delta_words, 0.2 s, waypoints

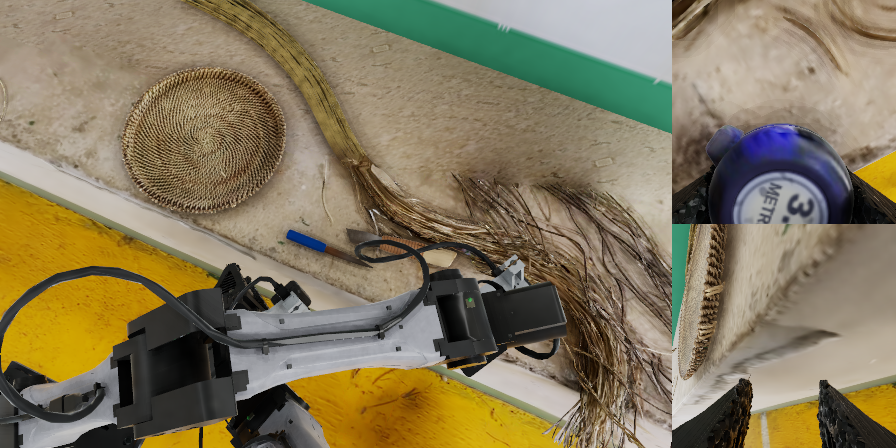R -139 759 182, -15 42 90, 40 85 -33, 36. L 171 733 112, 24 95 18, 59 0 -81, 57. Camera 749, 0 94 33, 100 0 0

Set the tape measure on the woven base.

R left 7 up 53 near 34 tipaway 4 ccw 8 tipleft 5 open 1 L right 0 tipaway 0 close 40
